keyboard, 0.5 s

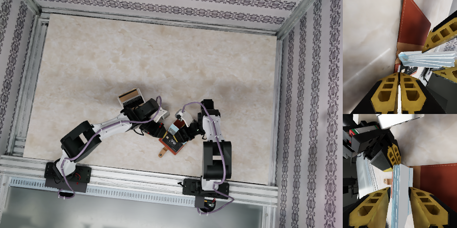R 25 1407 161, -72 67 -17, 49 67 56, 34. L -39 1435 164, 62 71 -34, 62 -70 -35, 0. Camera 1451, 0 98 18, 100 0 0

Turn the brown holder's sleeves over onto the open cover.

R> d3 f4 w3 k1 j1 x9
